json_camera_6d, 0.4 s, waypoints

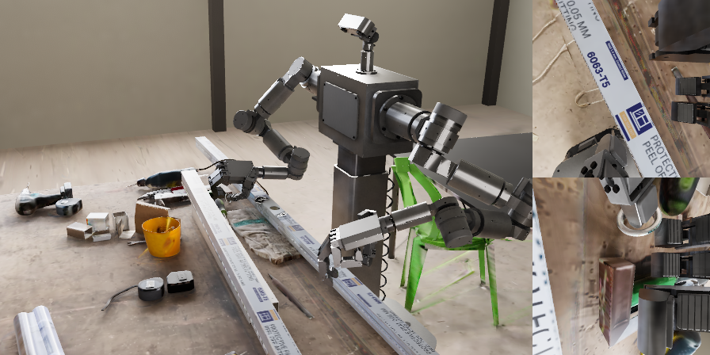R -157 74 2245, -35 87 35, 91 40 -8, 9, tips -62 -81 123, -60 -94 118, -35 -109 117, -6 -90 63. L 223 235 1576, 25 85 47, -88 41 -26, 71, tips -58 72 136, -71 150 129, -51 180 130, -11 105 32. Camera 861, 0 -94 -34
{"right": {"position": [-0.157, 0.074, 2.245], "rotation": [0.213, -0.294, 0.932, 0.914, 0.397, -0.084], "gripper": 0.009, "thumb": [-0.062, -0.081, 0.123], "index": [-0.060, -0.094, 0.118], "middle": [-0.035, -0.109, 0.117], "ring": [-0.006, -0.090, 0.063]}, "left": {"position": [0.223, 0.235, 1.576], "rotation": [0.411, 0.348, -0.843, -0.876, 0.406, -0.260], "gripper": 0.071, "thumb": [-0.058, 0.072, 0.136], "index": [-0.071, 0.150, 0.129], "middle": [-0.051, 0.180, 0.130], "ring": [-0.011, 0.105, 0.032]}}

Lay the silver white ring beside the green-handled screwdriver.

{"right": {"position": [-0.160, 0.076, 2.246], "rotation": [0.212, -0.301, 0.930, 0.914, 0.398, -0.080], "gripper": 0.009, "thumb": [-0.062, -0.081, 0.123], "index": [-0.060, -0.094, 0.118], "middle": [-0.035, -0.109, 0.117], "ring": [-0.006, -0.090, 0.063]}, "left": {"position": [0.223, 0.236, 1.576], "rotation": [0.411, 0.348, -0.843, -0.876, 0.407, -0.260], "gripper": 0.073, "thumb": [-0.058, 0.073, 0.135], "index": [-0.071, 0.150, 0.129], "middle": [-0.051, 0.179, 0.130], "ring": [-0.011, 0.105, 0.033]}}
